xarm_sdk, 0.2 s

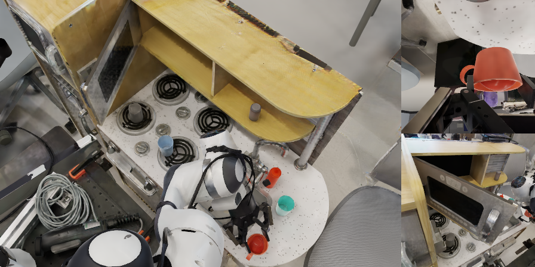R 513 -326 82, -16 -69 -71, 97 -25 2, 57. Camera 236 -397 1149, 33 35 -88, 72 -69 0
arm.set_servo_cartesian([513.2, -325.8, 82.1, 178.0, 44.8, 74.4])
arm.set_gripper_position(555)

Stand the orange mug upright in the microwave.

arm.set_servo_cartesian([515.8, -287.8, 142.6, 180.3, 45.8, 85.9])
arm.set_gripper_position(164)
